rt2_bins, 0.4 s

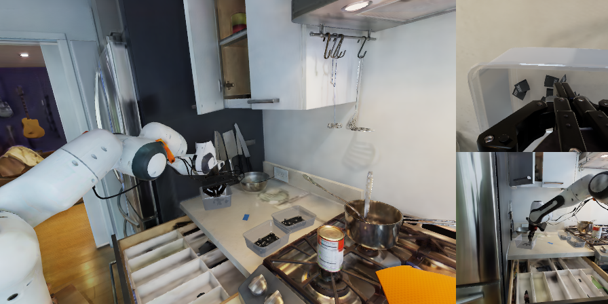R 806 184 44, 22 5 -97, -73 67 -13, 3. Camera 6 -579 580, 75 62 -25, 62 -78 -9

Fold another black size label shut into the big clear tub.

0 128 128 128 128 128 128 255
